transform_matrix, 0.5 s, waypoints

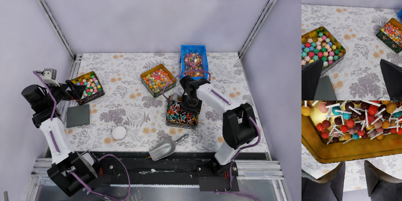R 281 -216 80, 6 -1 -100, 96 -26 6, 32. L 318 376 269, 93 -29 -21, -24 -94 25, 98. Camera -157 3 960, 50 2 -87, 1 -100 -2
right matrix: 0.265 0.962 0.063 0.281 0.964 -0.264 -0.014 -0.216 0.003 0.065 -0.998 0.080; gripper: 0.032
left matrix: 0.270 -0.237 0.933 0.318 0.189 -0.938 -0.292 0.376 0.944 0.255 -0.208 0.269; gripper: 0.098

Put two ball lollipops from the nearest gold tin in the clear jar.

right matrix: 0.273 0.960 0.070 0.284 0.962 -0.273 -0.012 -0.215 0.008 0.070 -0.997 0.050
left matrix: 0.270 -0.234 0.934 0.318 0.189 -0.938 -0.289 0.377 0.944 0.254 -0.209 0.269
